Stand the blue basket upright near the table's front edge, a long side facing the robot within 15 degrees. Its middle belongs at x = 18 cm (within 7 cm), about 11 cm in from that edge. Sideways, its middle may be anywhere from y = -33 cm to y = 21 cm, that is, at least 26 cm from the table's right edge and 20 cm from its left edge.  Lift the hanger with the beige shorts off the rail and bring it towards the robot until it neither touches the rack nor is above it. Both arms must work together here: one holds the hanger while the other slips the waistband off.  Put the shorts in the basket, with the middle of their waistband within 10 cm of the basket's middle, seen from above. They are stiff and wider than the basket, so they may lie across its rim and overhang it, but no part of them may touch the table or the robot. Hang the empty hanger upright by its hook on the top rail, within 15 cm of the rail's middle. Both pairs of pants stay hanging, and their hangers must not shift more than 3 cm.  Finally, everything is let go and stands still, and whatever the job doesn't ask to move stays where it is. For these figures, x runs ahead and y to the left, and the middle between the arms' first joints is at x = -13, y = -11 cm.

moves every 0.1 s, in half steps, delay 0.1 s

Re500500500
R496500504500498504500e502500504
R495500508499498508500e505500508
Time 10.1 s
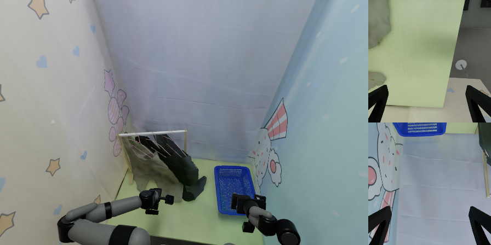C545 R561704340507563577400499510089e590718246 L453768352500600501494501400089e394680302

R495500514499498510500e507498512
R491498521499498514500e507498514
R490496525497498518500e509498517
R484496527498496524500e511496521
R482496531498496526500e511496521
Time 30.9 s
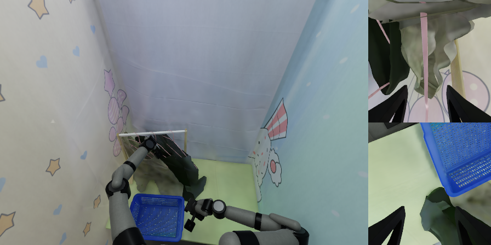C545 R505766342478597513414475545057e592688295 L428742435454582534441500420044e429676333

R496484500500504504500e494466500 L498504502
R496486502502506504500e492460503
R499488508504504504500 L500502500498500498460
R491490509 L502500500500500498460
R492496503 L502500498500500500470
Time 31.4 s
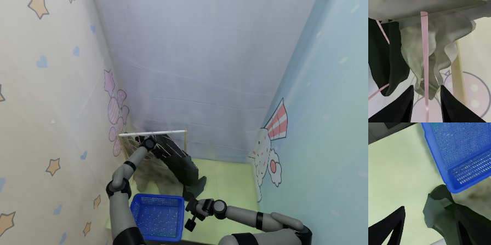C545 R505764342479597514415474546057e591683294 L428743436454582534441500420010e429677333

R492498503 L500500498500500500490
R492498503
R492498503
R494498500
R496500500
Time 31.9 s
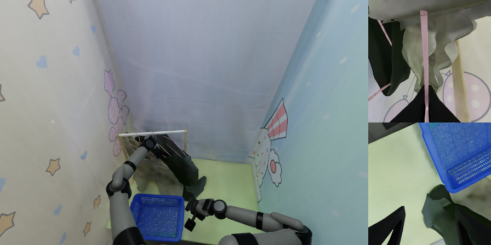C545 R505763342477596514416473547057e591683294 L428743436454582534440500420003e429677333

hold
hold
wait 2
R514486493490512507500 L502474500
R529472488483524513500 L502450498
R544462491483532513505 L513434491
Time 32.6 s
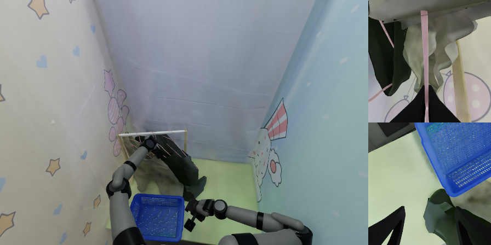C545 R505763340474596510419473552057e592682293 L429742435455583534440500420003e429676333

R544462493483530513505e504438446 L517428485
R537466490483528513505e497438450 L532446470
R540466495487526511500 L539462459
R532474498492518507500 L532474464
R528478494490516507500 L532468468
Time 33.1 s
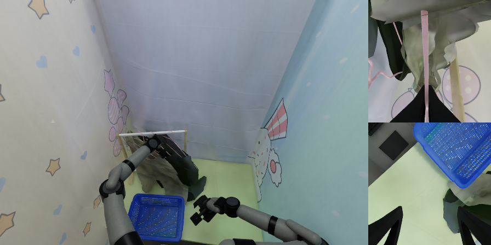C545 R514754337464593503438474574063e593670281 L438732428455583534439500421003e426669329

R526476492489520511500 L536464464
R528472496491520511500e489464461 L542462463
R530472496491520509505e487464461 L544460463
R530472496489520509505 L542456461
R526470496491518509500 L536454464
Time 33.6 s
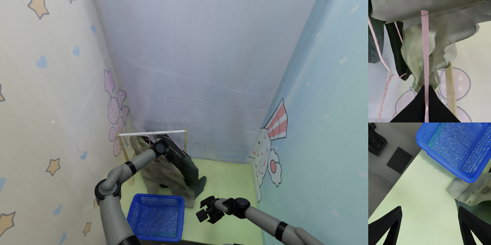C545 R519750334456590499454478586065e591664272 L449726418455583534439499421003e425663325

R534474494488518507500 L536450466
R534474492487518509500 L536444466e517456479
R533476490486518507500 L534446468e521454477
R535478484482516505505 L536436472
R533474482482516507505 L542434469
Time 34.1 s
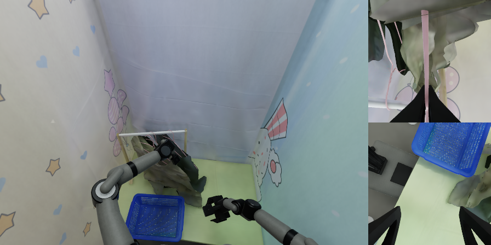C545 R524744333447585500473483595068e590660263 L457717409454583533441499420003e426654320

R533476484484516507500 L540438467
R533476482485516509500 L530434468e522454469
R531474482483516509500 L526434462502496500497e524450462
R529476482485514509500 L524432466504496502497
R525476486487510511500 L516432467506496500497
